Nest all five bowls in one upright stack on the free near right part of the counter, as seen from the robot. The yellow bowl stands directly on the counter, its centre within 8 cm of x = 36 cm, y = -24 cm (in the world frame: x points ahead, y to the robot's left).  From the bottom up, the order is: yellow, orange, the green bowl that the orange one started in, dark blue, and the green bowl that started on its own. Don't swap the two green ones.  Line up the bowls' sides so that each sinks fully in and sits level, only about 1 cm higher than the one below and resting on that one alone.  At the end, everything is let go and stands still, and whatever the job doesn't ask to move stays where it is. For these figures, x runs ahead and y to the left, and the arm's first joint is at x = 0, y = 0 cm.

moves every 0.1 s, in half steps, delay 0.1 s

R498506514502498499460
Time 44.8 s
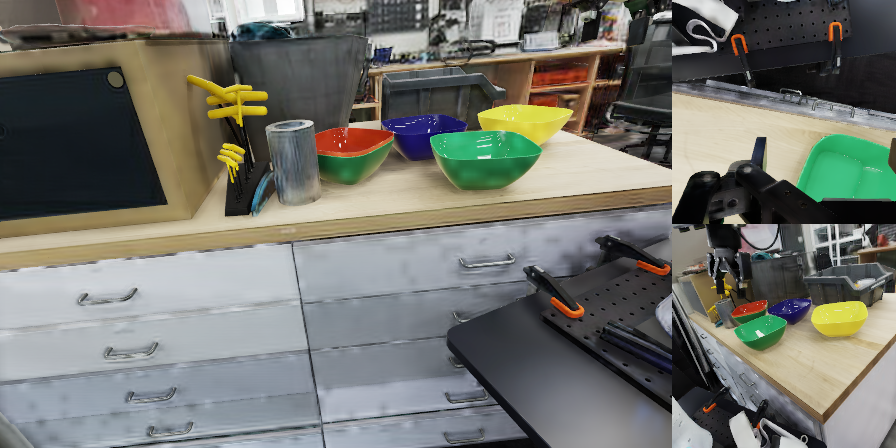C530 R608519396491597476404486476088e637441297

R498512527505496496460
R494528562510490490460
R493540593515484486460
R491556627520478480463
R489564651522474476473
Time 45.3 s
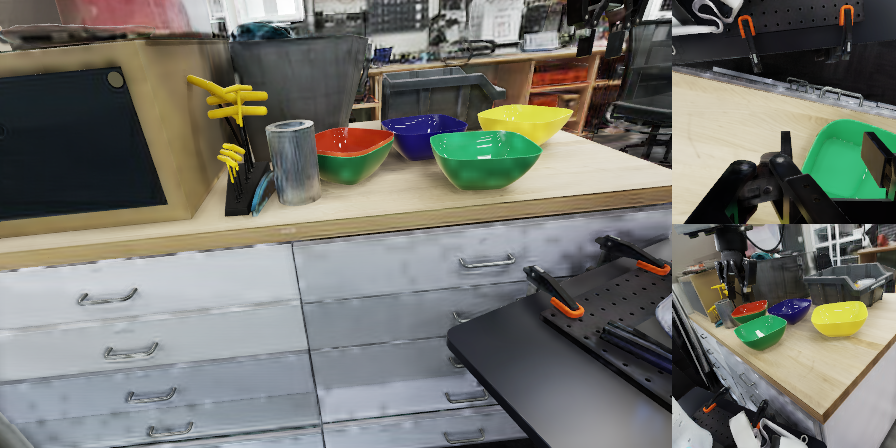C530 R607524406496598483405491471045e635439303

R487568668524472472483
R485570676524472472492
R483570680524470472500
R482570682524470472500
R482568682525470474500
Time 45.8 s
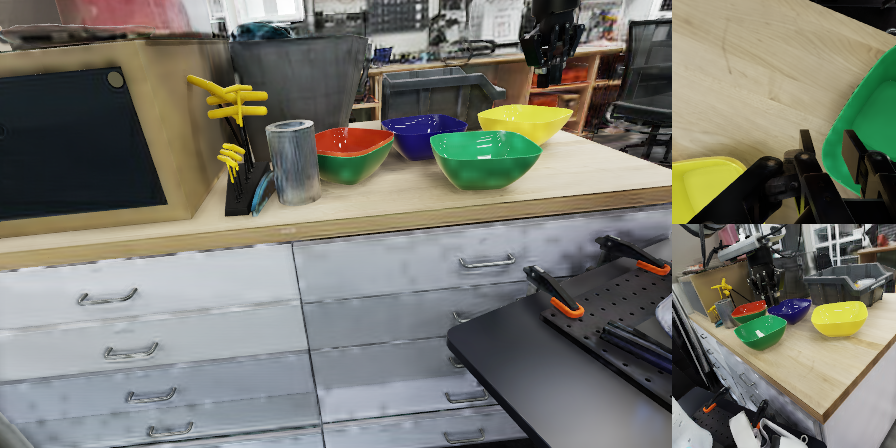C530 R604537435514599501411513457028e626434324

R482568682525470474500
R482562669522474476500
R484556655522478479500
R487542625518486484500
R489528598515490486500
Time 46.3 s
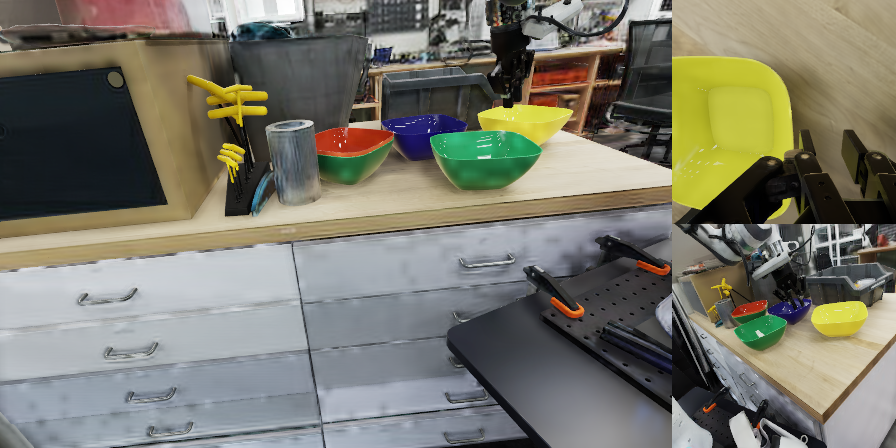C530 R602549462526595517422531445028e617435346

R492512566511496492500
R495500544508498497500
R496492528506500498500
R497490520
R499490516
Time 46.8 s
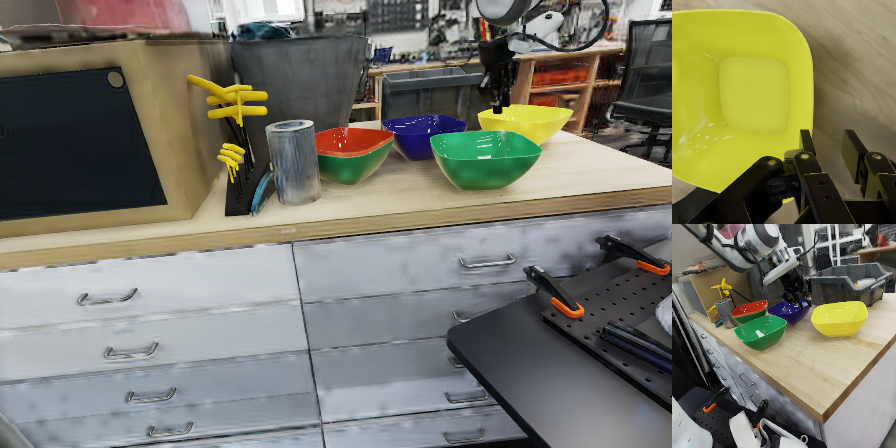C530 R601552468528594520425535444028e614437353

R499492516
R500494513
R500498510
R502500506
hold
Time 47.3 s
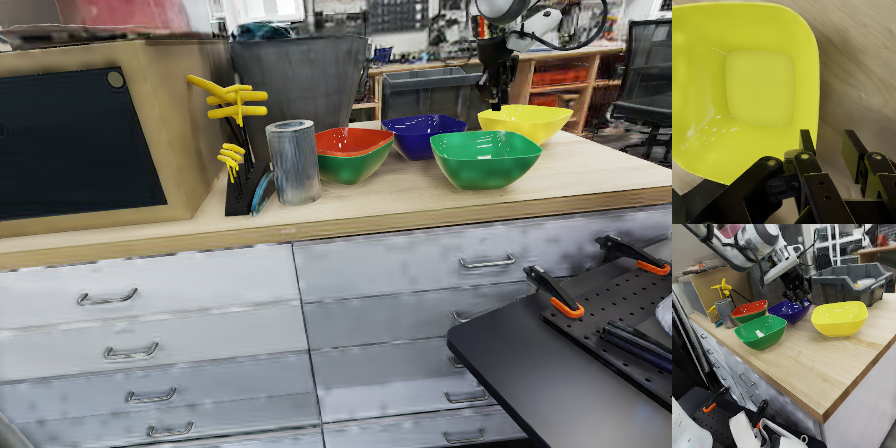C530 R601551470529593522425536445028e614438353

hold
hold
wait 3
R506516498
R515532496
R522550499
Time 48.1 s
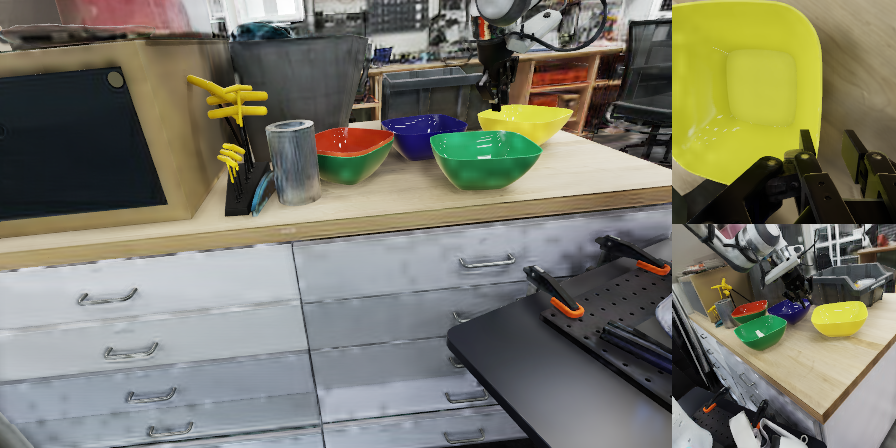C530 R601551470529593522425536445028e614438354

R524564499
R523562500
R520556500
R516536498
R511518494
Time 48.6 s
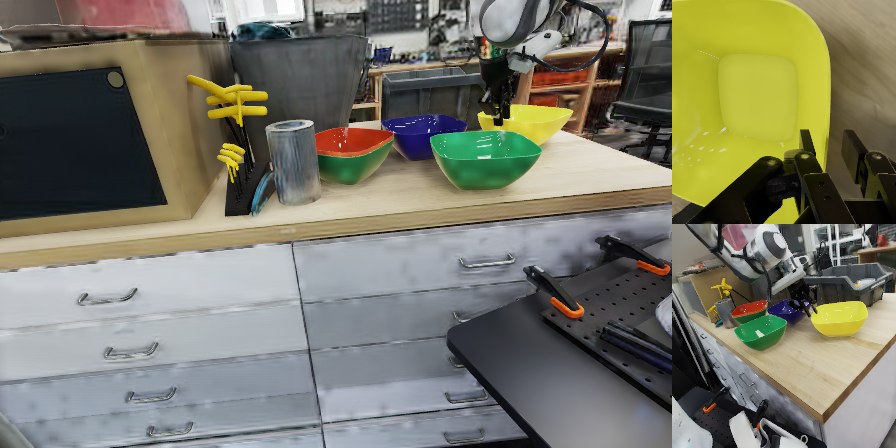C530 R605562472529593522425536445028e613440359

R507506492
R505500494
R507500492500498500473
R507500492500498500473
R506500491500498500476
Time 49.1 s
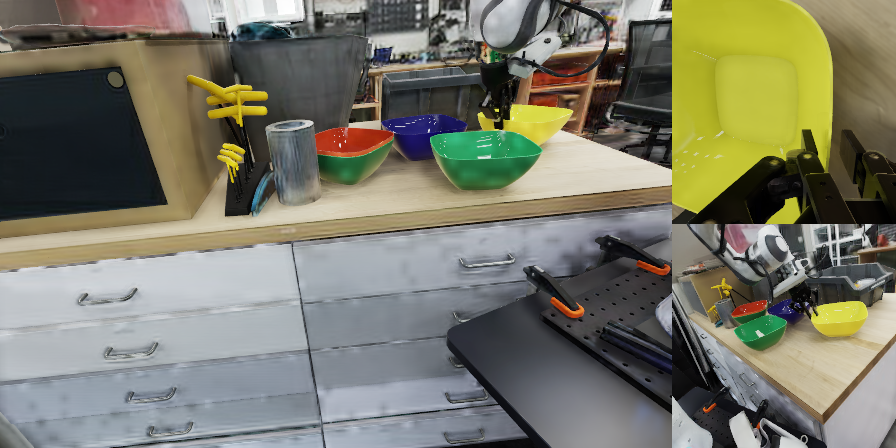C530 R605563472529593522425536445015e613440360

R503500490500498500486
R502486486
R502476483
R506452475
R509430468
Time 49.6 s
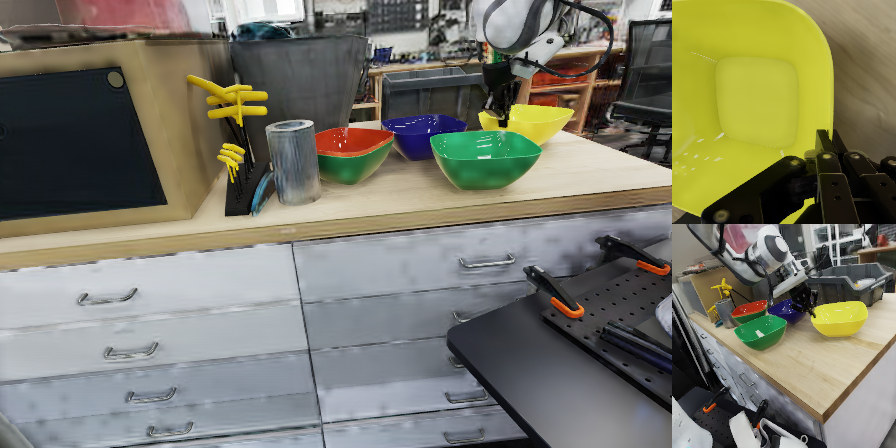C530 R606562471529593522425536445003e614439358

R509426466
R511432464
R507452470
R504472475494498499497
R502486479493498500497
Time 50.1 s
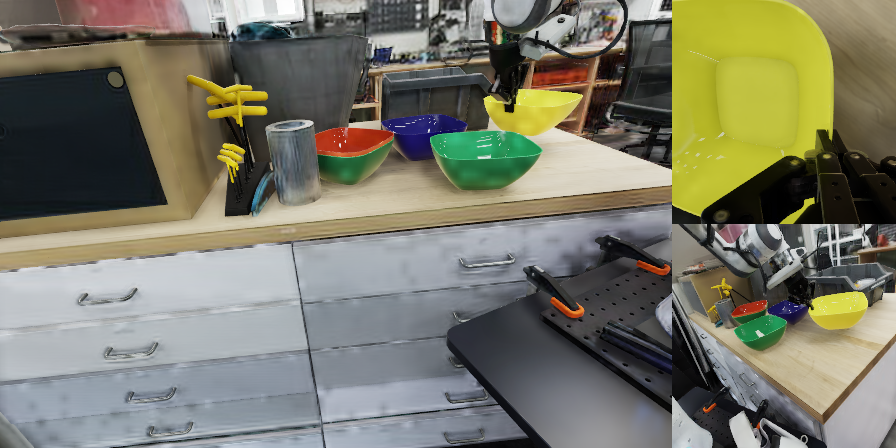C530 R607552468529593525425538446003e616437352

R501492484493500500497
R500492487493500500497
R499490488494500499497
R498490491
R498490494
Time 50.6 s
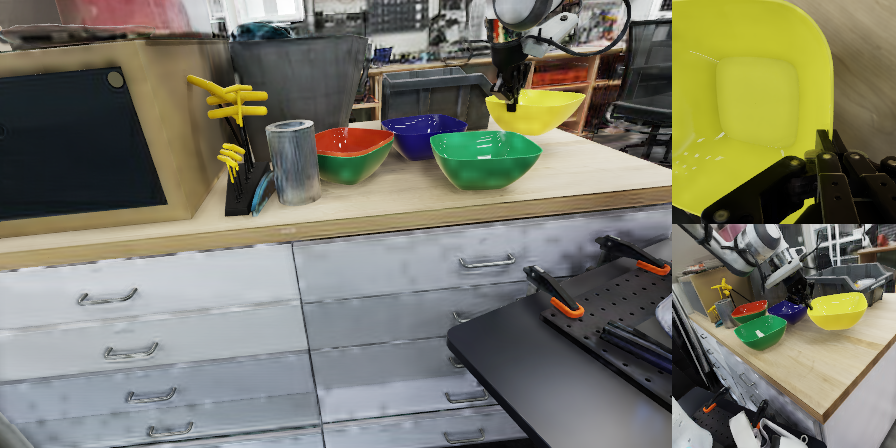C530 R607552466529593523425537445003e617436350

R499494498
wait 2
R501502504
R501502504
R501502504
R501502504
R501502504
R501502504
R501502504
R501502504
R506502491
R509502476
R523502440500498500497
R535502403
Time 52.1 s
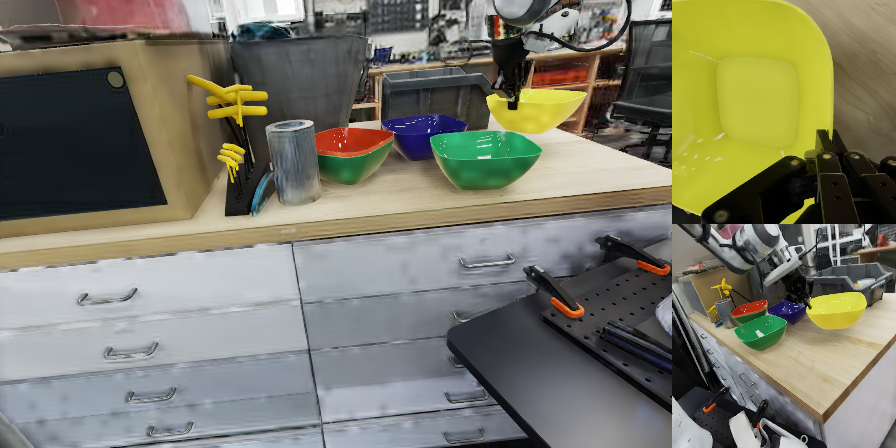C530 R608552465529593522425536445003e618436347

R549498363500494500497
R559494333503492500497
R564496319506490501497
R562502313507490502497
R551516339508490504497
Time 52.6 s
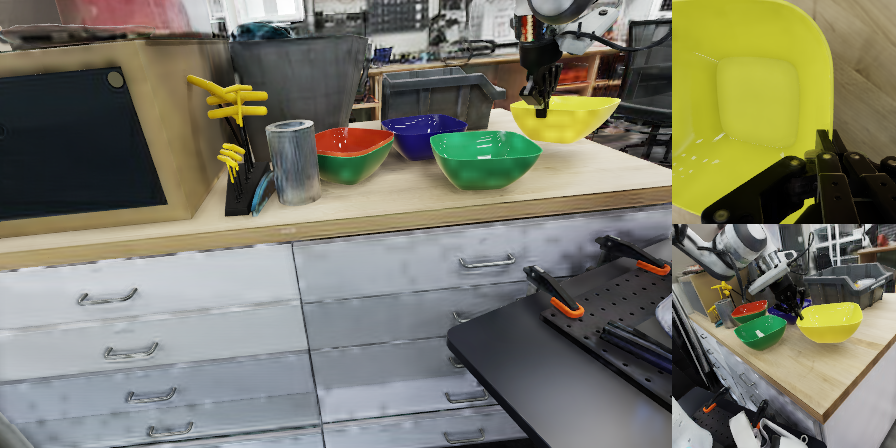C530 R618553441530594519426535442003e624434331

R538530368508490504497
R520540414510492503497
R508548451510492503497
R502544479510496503497
R498542491508498504497
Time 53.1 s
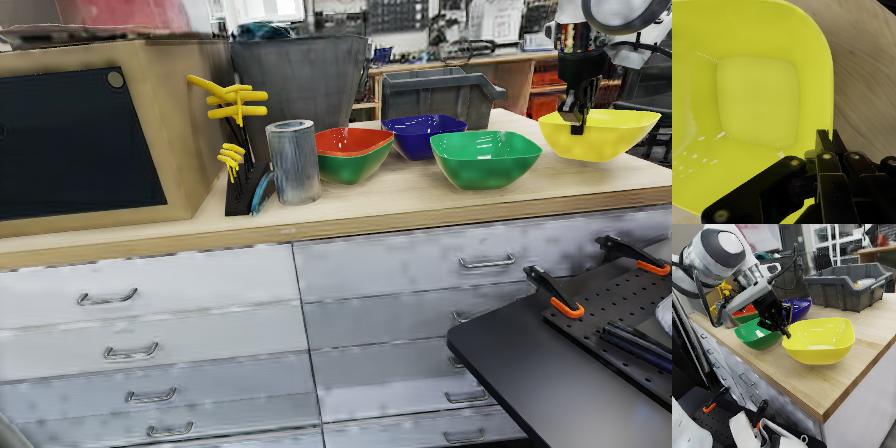C530 R623559425529594520428535440003e629435315

R498530497508500504497
R497520500507500502497
R497514500507502502497
R497510500508502501497
R497508502508502501525
